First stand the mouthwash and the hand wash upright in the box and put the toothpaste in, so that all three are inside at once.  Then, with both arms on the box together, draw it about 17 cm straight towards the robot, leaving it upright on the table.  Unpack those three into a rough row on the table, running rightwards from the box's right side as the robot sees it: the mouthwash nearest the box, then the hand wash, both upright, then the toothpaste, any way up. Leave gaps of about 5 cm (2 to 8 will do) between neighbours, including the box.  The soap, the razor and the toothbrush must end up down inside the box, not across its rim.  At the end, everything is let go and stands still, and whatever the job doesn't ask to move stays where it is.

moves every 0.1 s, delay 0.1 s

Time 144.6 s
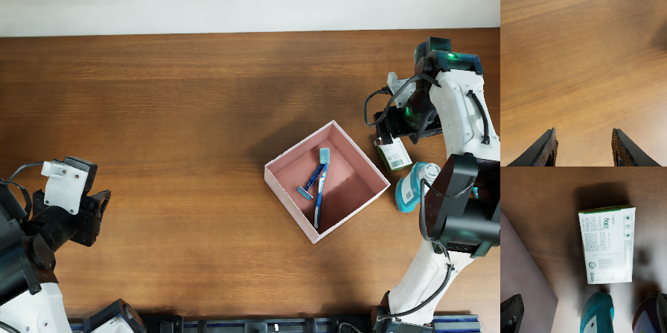C568 R581704347497600500597503524085 L435667307522567571595501469035

R506502507501495500500
R504502507502496500500
R504505507502497500500
R504504506
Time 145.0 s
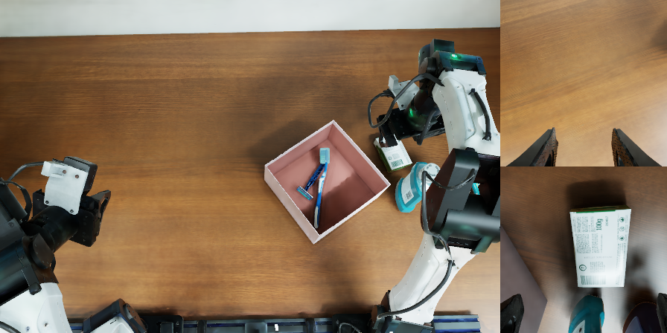C568 R583706347497600499596503529085 L435667307522567571595501469035

R502506502
R501508501499498500500
R501511499
R501511499
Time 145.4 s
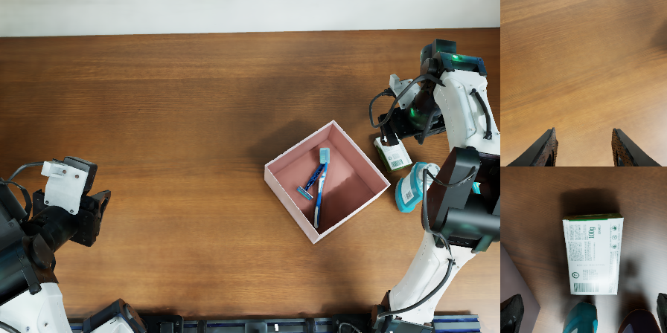C568 R584707348497600501595502530085 L435667307522567571595501469035

R501508499
R501505499
R500503499
R500503499
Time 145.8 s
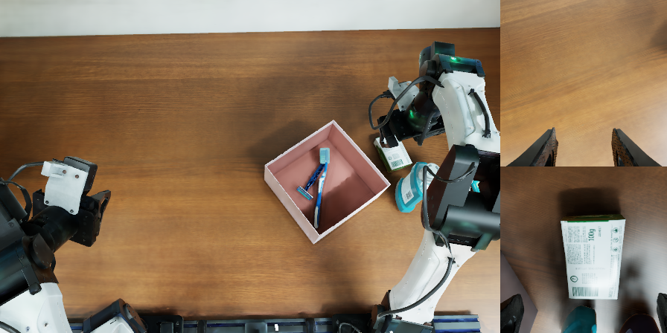C568 R584709348497600500595503531085 L435667307522567571595501469035

R500503499
R500502499
hold
hold
hold
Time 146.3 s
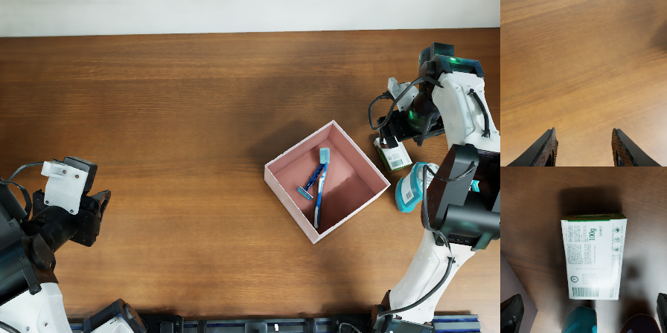C568 R584709348497600500595503531085 L435667307522567571595501469035

hold
R500511500
R500521500
R500532498
R500538497
R500534497
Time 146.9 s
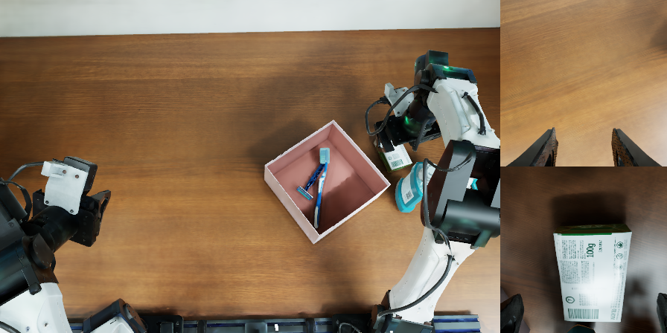C568 R584717349497600501595502531085 L435667307522567571595501469035

R500528497
R500514499
R500504499
hold
